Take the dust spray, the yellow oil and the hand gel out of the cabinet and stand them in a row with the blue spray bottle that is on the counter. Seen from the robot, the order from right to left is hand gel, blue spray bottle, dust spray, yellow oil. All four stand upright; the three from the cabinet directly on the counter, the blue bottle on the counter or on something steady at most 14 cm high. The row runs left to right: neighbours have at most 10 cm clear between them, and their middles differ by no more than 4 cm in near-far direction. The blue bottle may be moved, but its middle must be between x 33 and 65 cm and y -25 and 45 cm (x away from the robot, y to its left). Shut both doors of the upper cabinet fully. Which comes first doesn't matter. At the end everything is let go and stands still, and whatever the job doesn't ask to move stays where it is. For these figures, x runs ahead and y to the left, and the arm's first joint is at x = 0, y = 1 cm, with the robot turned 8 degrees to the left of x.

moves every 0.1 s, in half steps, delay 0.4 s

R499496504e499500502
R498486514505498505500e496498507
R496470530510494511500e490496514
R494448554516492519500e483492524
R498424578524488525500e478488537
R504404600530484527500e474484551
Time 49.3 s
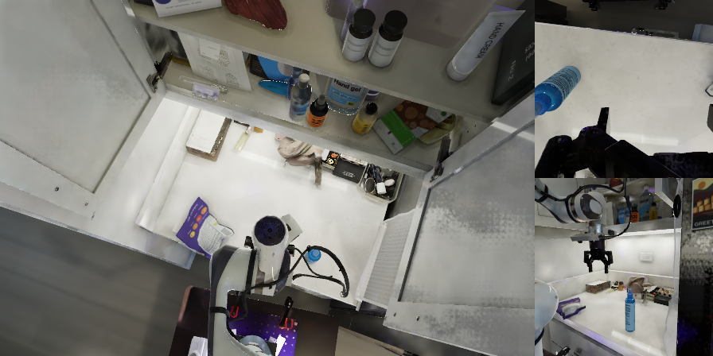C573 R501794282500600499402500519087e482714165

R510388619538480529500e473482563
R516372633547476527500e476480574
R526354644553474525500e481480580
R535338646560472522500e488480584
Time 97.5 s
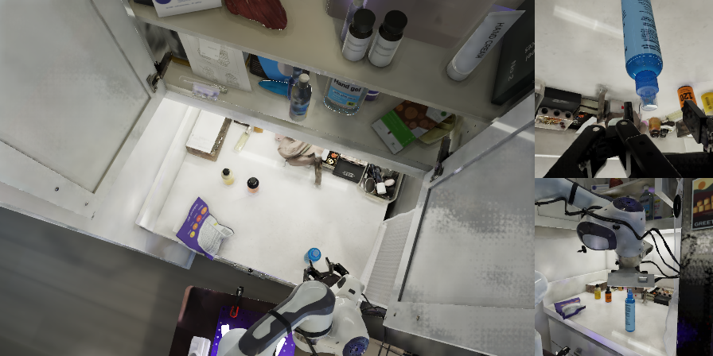C573 R540806277488576564401498483049e448718182

R502530515500504494500e516492509
R500528515500502494500e514492508
R501526511497502495500
R504526507497502495500
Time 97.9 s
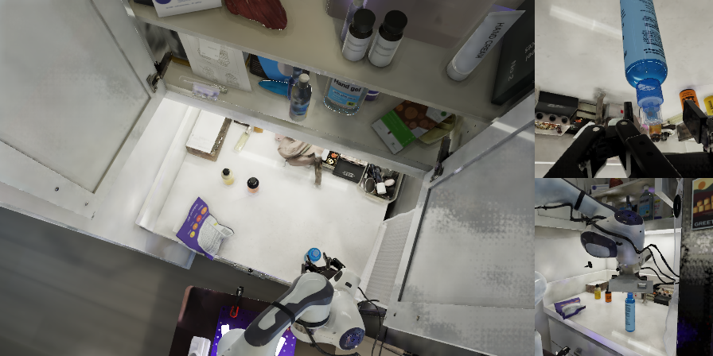C573 R539811280487576564401498483049e452716184

R506524508497504495500
R506522508497504495500
R505516505497502495500
R505510503499502496500
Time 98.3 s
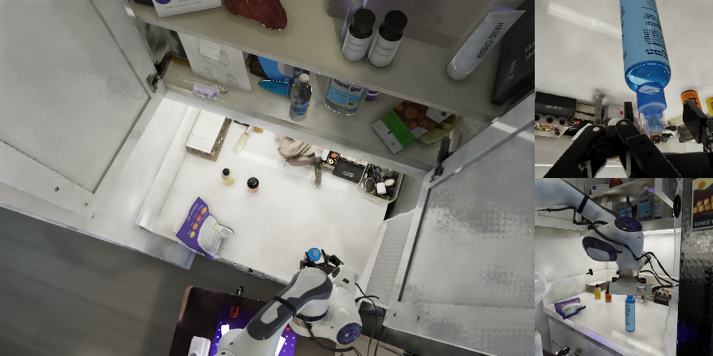C573 R538814283487576564402498483049e454715186

R506506502500502494500
R508504502500502494500
R506504502500502494500
R506504502497502495500
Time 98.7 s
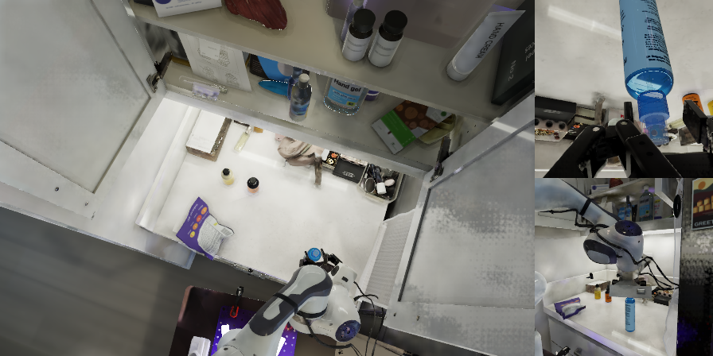C573 R538816284487576564401497483049e456714187

R504504501
hold
hold
hold
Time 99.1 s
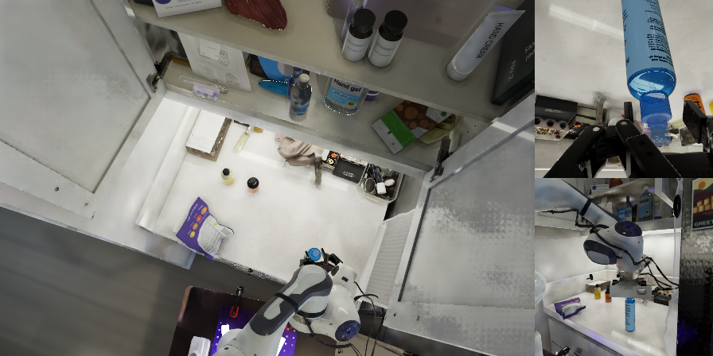C573 R539816284489576564401499483049e456714187

hold
hold
hold
hold
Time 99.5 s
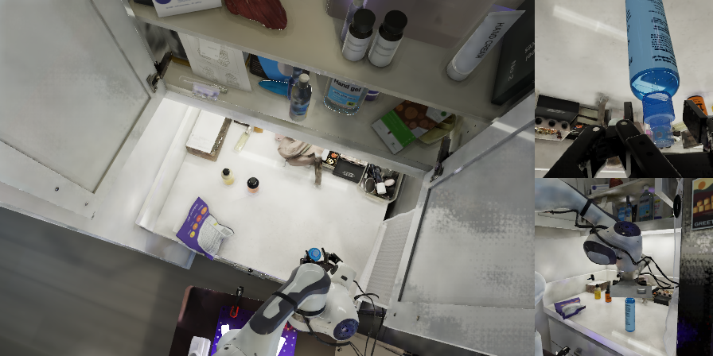C573 R539817284490577563401500484049e457714186

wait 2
R499500496500502500460
R499498498500500500460
R499498498500500500460
R499498498500500500464
R499498498500500500473
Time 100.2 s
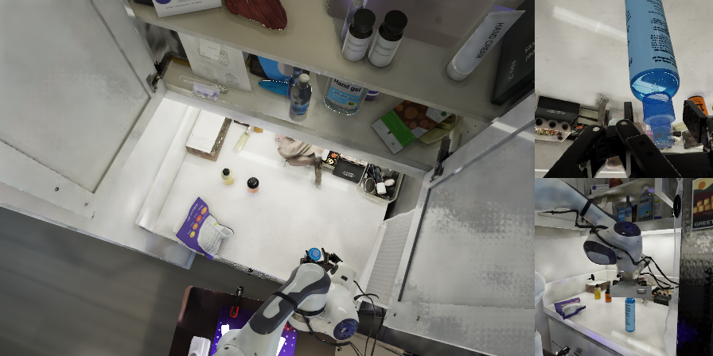C573 R539817284490577563401500484045e457714186

R499498498500500500473
R499498498500500500473
hold
hold
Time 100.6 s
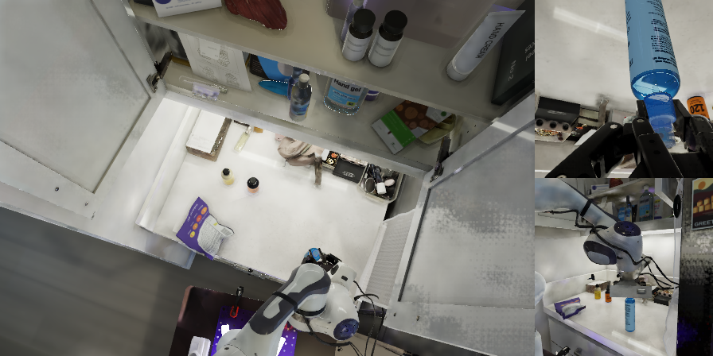C573 R539817284490577563401500484027e457714186

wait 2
R498484499
R498468499
R498454501
R498440506
R498446508
R501456511506500500490
R501468511
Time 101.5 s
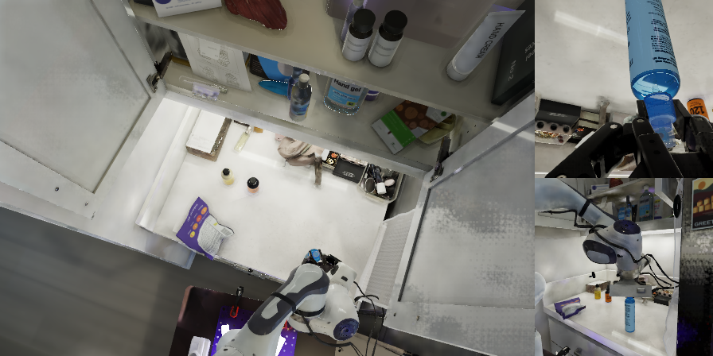C573 R539816283490578562401500484027e456714186

R501476511
R501482511
R502482509
R504482509
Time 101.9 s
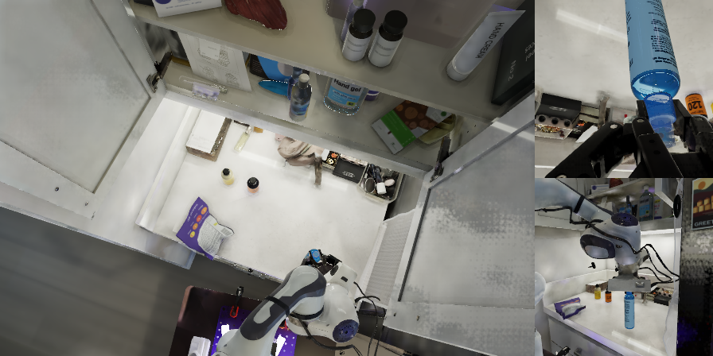C573 R539812283491578562401501485027e452716183

R504484509
R506488508
R505494503
R503498503
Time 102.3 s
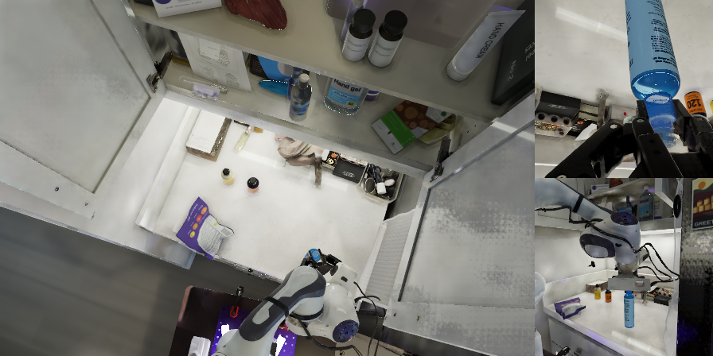C573 R538811283490577563401500484027e452716183

hold
hold
hold
hold
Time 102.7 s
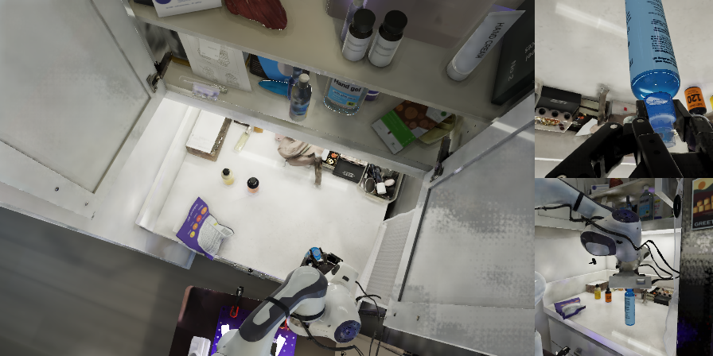C573 R539809284490577563401500484027e451716183

R499504502
R499504502
R500504500
R500504500
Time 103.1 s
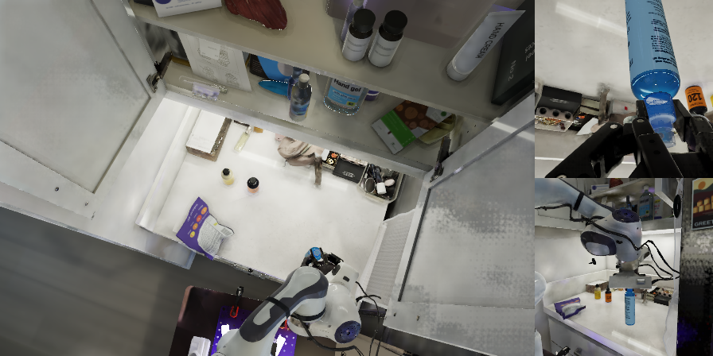C573 R539809284490576564401500485027e451716184

R500504500
R486500527
R473496553500496500490
R475496553
R474492566
R473492576
R468492587499500498490
R478494567
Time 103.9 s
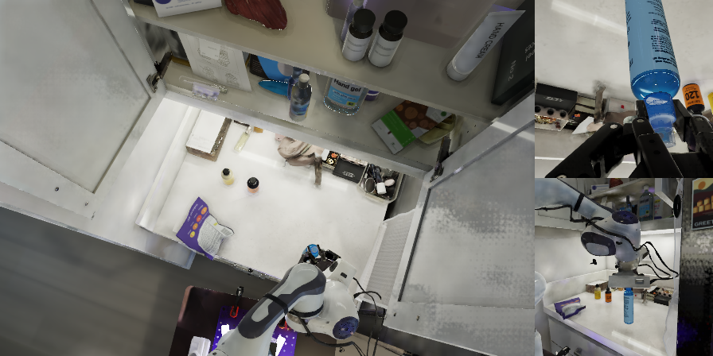C573 R536809288488576564402500482027e452716185

R477494569
R476494572500502500490
R471494585
R478496567
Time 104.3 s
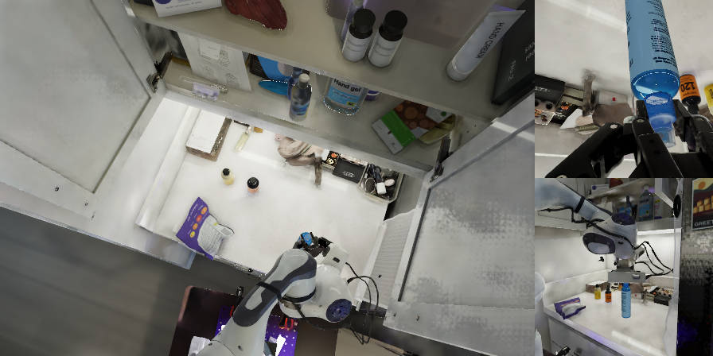C573 R530808299487577563402500480027e454715187

R477496570501502498490
R476496574
R471494585501500498490
R477496569
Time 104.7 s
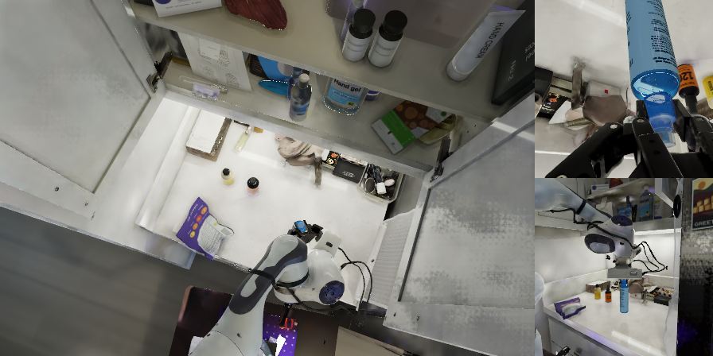C573 R525807309486577563402499479027e458713190

R476498572
R477500577
R470500587501502496490
R477500569
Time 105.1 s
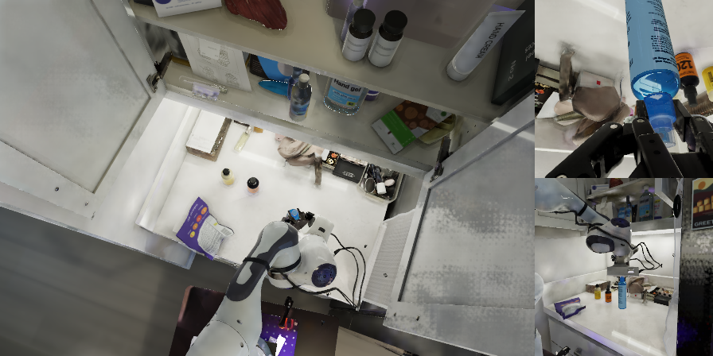C573 R520806318484577562403499477027e462711194

R476502572
R478506573499500498490
R477508577
R482506568
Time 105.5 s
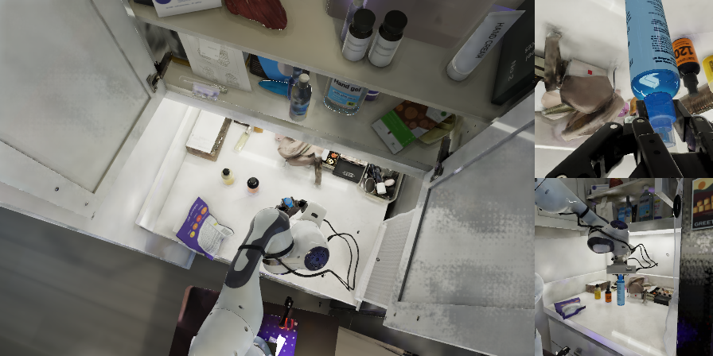C573 R516807327484576562403499476027e467710198

R492518554
R502526538
R507532527
R506530522500502494490
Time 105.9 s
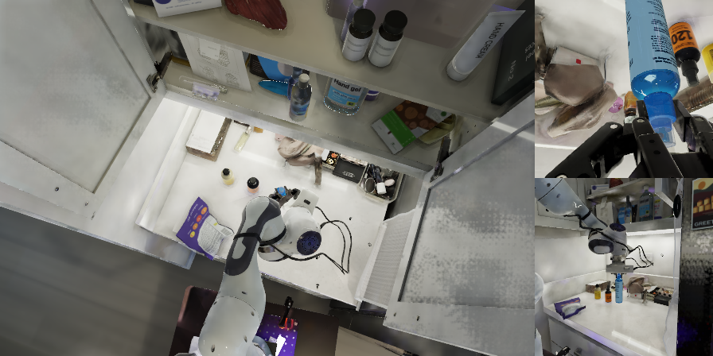C573 R510808338482577562403498475027e474709204

R507522519502500492490
R507518514502498492490
R507516512502498492490
R508516510503498490490
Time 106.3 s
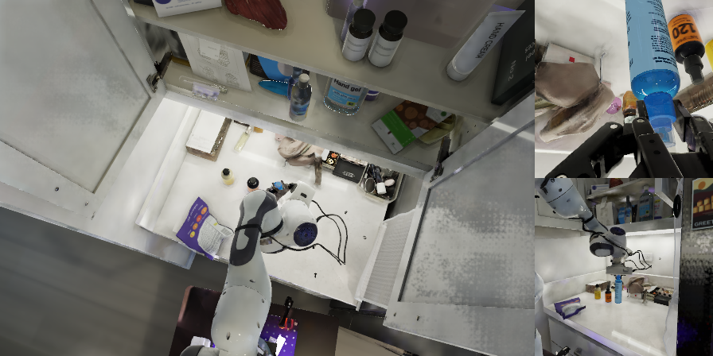C573 R508812342482577562403496476027e481709208

R506516508503498490490
R506512508503500490490
R504506507502500492490
R504500507504500493490
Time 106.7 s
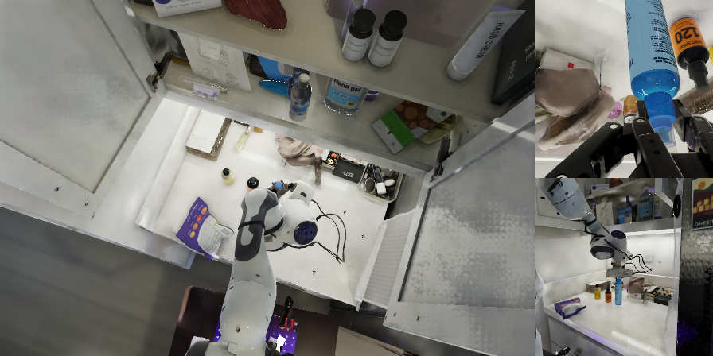C573 R509815343482577561403496476027e484709211

R505500505502500492490
R505500503502498492490
R505500503503498490490
R503500503502498492490
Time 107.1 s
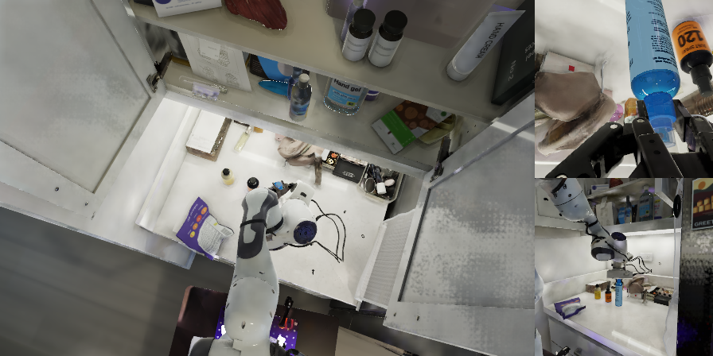C573 R509817343482577561403496476027e486709212

hold
hold
hold
hold
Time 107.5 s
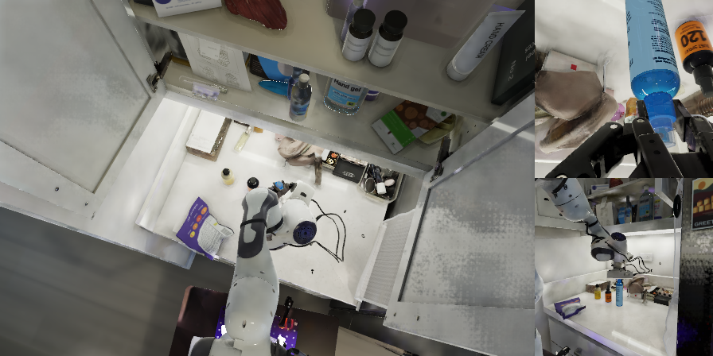C573 R510817343484577562403499476027e486709212

hold
hold
R501500498500500500523
R501500498500500500523
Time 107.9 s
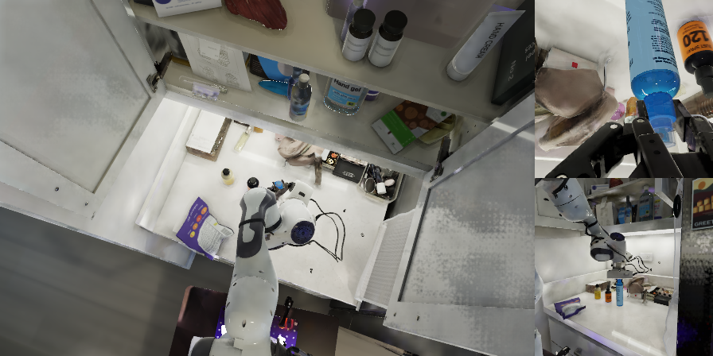C573 R509817344484577562403500475027e486709212

R501500498500500500523
R499502496500500500515
R500506494498500501505
R498508493
R498508493
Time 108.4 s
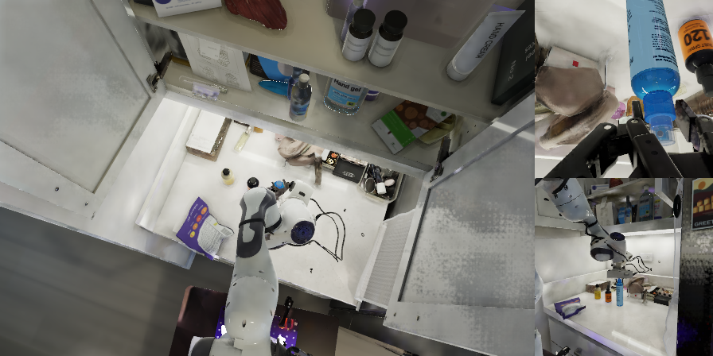C573 R509816344484576563403500475044e486709212

R498508493
R498508493
R497506495
R497504497
hold
R502468486502500501500
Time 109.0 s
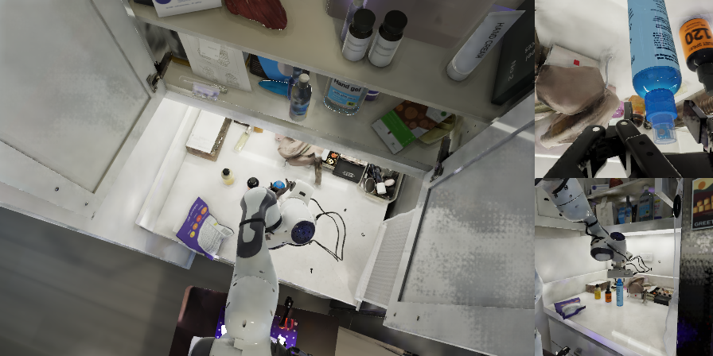C573 R510816344484577562403500475049e486709212

R507434473
R516388463510504501500
R522354456516508500500
R524334457527514499500
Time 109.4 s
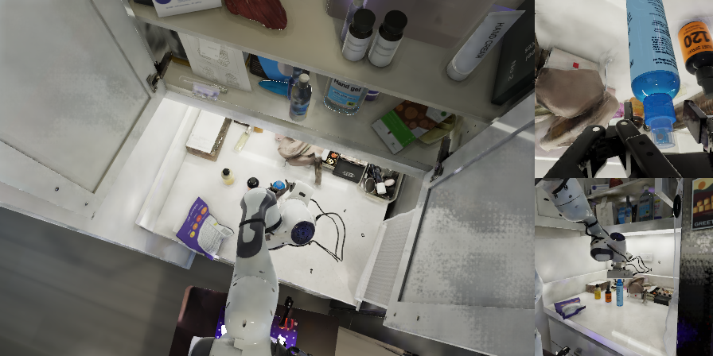C573 R509817343484577562403500475049e485709211

R522330463533516499500
R521332468537518500500
R522338473540516498500
R525342478542514499500
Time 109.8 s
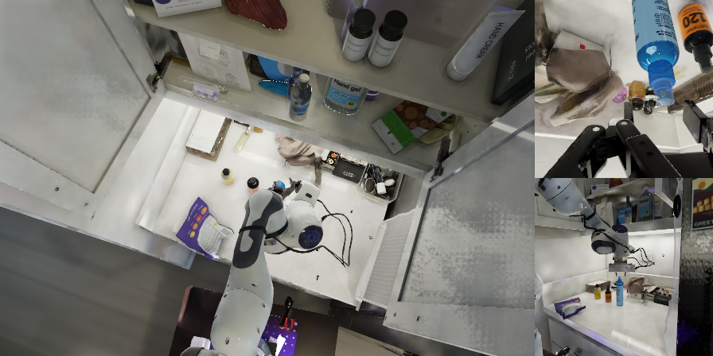C573 R514800341484572568403500477049e475709203

R526344480544514499500
R529346485542512499500
R530346489542510499500
R532342498539510500500
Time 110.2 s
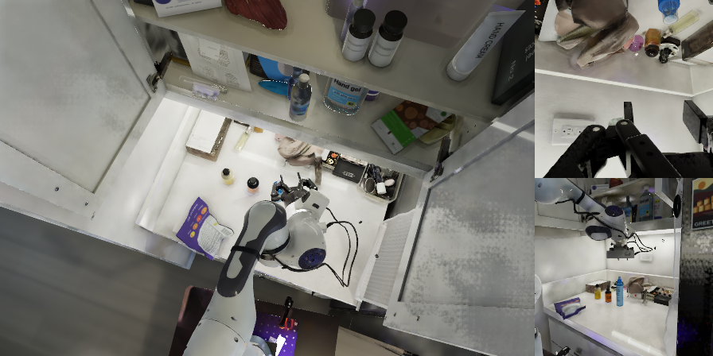C573 R518773339492556582401503488049e463711192

R532340504539508500500
R534338511537508500500
R537338516535506499500
R542340520533506499500
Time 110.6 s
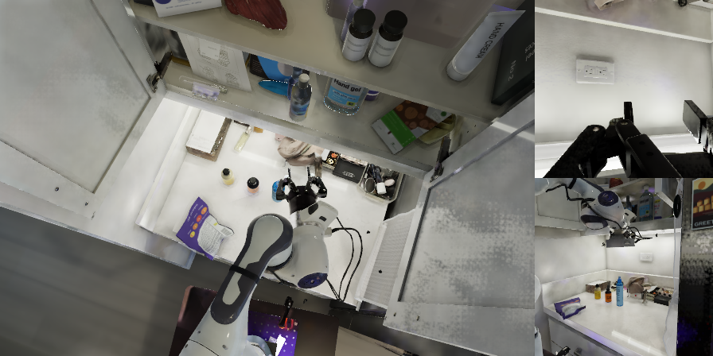C573 R524750336498537593400504497049e457714185

R548340523532506498500
R554342529532508498500
R557342536530506498500
R561344541528506497500
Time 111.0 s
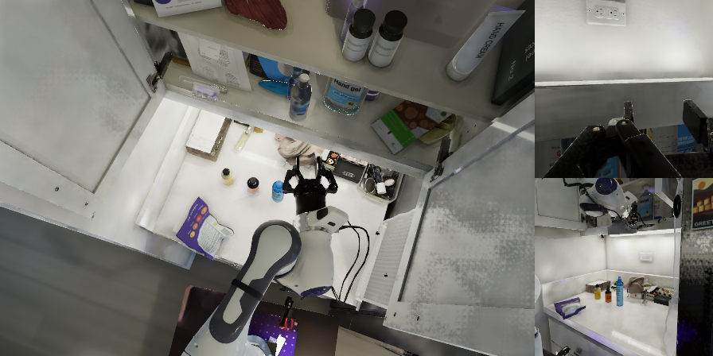C573 R528726337502520598400502501049e457714183

R565344544527506499500
R568342547527506499500
R570342548527506501500
R566354547523506500500
